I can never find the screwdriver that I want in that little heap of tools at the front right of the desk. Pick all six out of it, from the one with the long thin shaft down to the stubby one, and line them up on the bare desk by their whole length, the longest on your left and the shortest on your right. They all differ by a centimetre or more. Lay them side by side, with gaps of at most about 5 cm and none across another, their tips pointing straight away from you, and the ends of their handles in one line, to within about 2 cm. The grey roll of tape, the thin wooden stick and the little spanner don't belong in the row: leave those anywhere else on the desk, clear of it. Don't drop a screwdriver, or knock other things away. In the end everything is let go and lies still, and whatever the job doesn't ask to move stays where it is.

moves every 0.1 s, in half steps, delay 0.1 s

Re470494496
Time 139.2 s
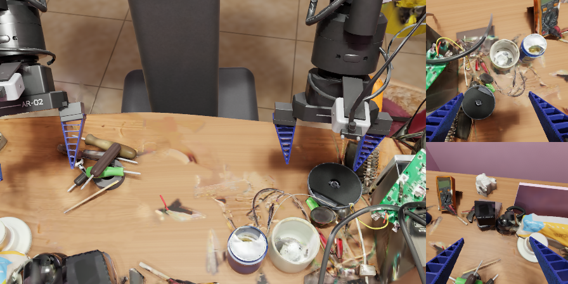C559 R433643321515556418402498481104e414602443 L541650328493584447401500512104e549612424

Re443488490
Re431484486
Re433482482
Re435480478
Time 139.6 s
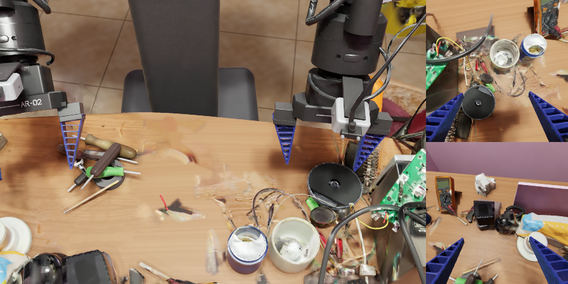C559 R433643322514556418402498482104e405600441 L541650328493584447401500512104e549612424

Re438478474
Re430472467
R500498500498496504500e424468459
Re423464455
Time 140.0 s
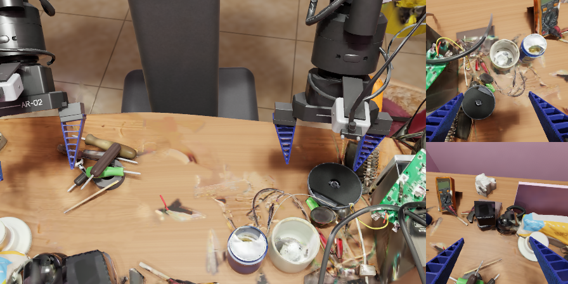C559 R433643321515556418402499482104e394596436 L541650328493584447401500512104e549612424

Re425460447
Re428458441
Re432456437
Re436454434
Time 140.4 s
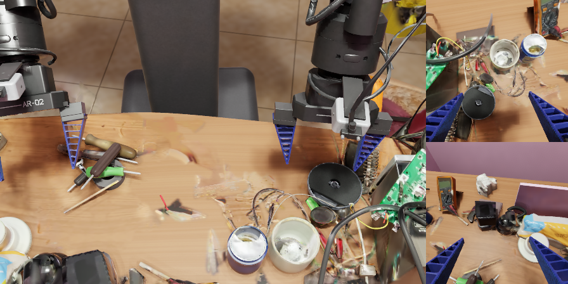C559 R434643321515556418402498480104e384591429 L541650328493584447401500512104e549612424

R496500500e440452430
R494500500e445450426
R492500499e451448425
R490498499e464456440
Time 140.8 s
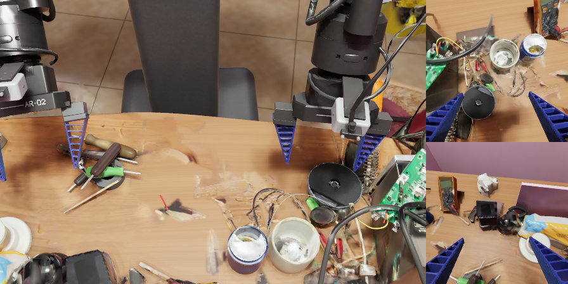C559 R435643322516556419402499480104e375585419 L541650328493584447401500512104e549612424

R490498499
R490498499
R492498499
R494498500
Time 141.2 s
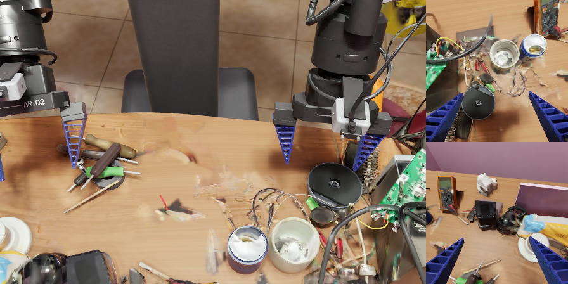C559 R434643322515556418402498480104e372581414 L541650328493584447401500512104e549612424

hold
hold
hold
hold
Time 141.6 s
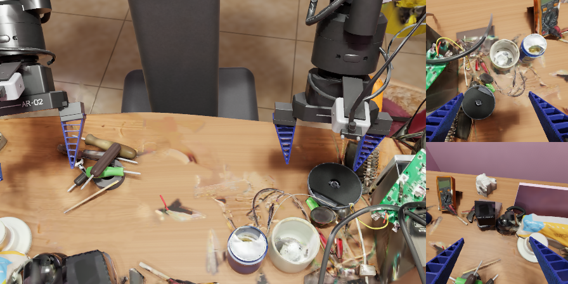C559 R433643322515556418402498481104e371580413 L541650328493584447401500512104e549612424

hold
hold
R501508510512500503460 L510498501
R505516518522498503460 L522494501
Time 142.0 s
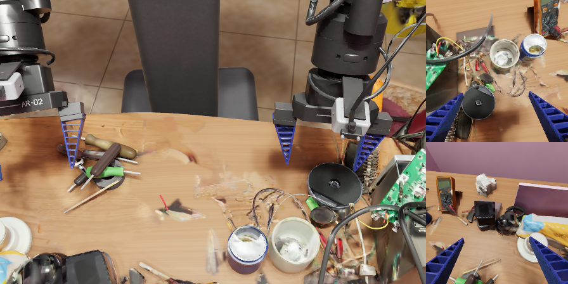C559 R433643322515557419402498481097e371579412 L541650328493584447401499512104e550611424

R507512516522498503460 L526494500e554490499
R507512516518500503465 L526492500e566486500
R509512517518502501477 L528492500
R511514519520502499490 L528492500
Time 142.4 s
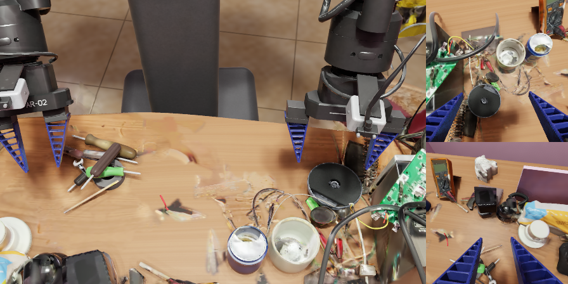C559 R434647326513569429402498481042e370578406 L546649329493584447401499512104e559610424

R509510513516502499500 L526492500e538486502
R509510513514504501500 L526494502e542484503
R511512515514504501500 L528494502
R513512515514504499500 L530494502
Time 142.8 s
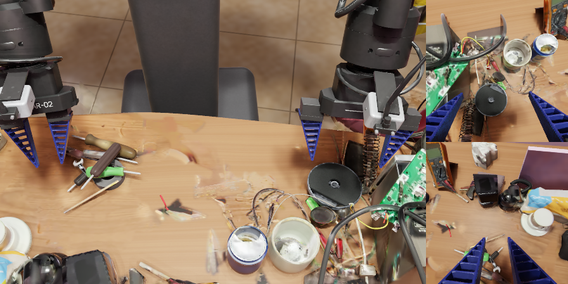C559 R436650330511578438401500483037e372579401 L552647329493584447401499512104e565607424

R511512515516506499500 L532494502
R505508510512504499500 L524496502
R507508508510506499500 L524496502
R507512512512508501500 L526496502
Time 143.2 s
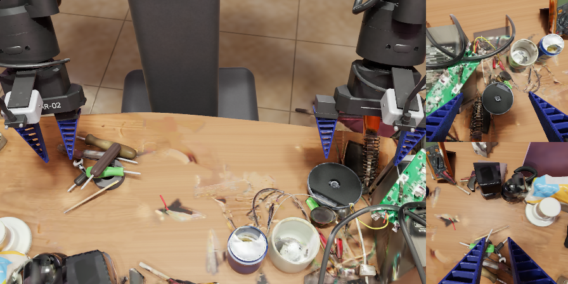C559 R437652333509584446401502487037e374582397 L556645329493584446401499512104e568606425

R513512513514508499500 L532494502
R511514515514510499500 L532494502
R507508508508506501500 L524496502
R509508511510508501500 L524496502
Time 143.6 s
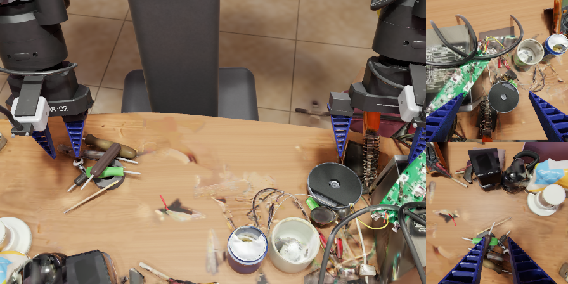C559 R439654335506588452400503493037e377585394 L561644329493584446401499512104e571605425

R511514517514512499500 L526496502
R515516517514514499500 L532494500
R511512515512512501500 L528496502
R515512517512512501500 L526496502
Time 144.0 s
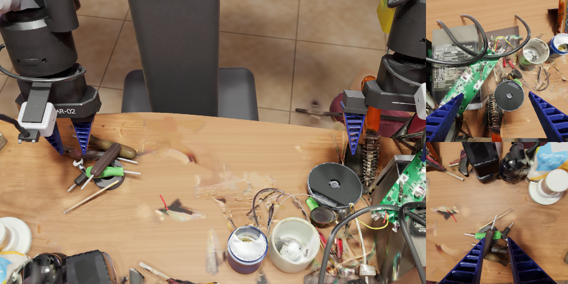C559 R441656338502591460400503501037e381589392 L566643329493584446401499512104e573603425

R515516519512514501500 L522496501
R517516519512516499500 L522496501
R513512515510514499500 L518496501
R513510513506512500500 L512500501
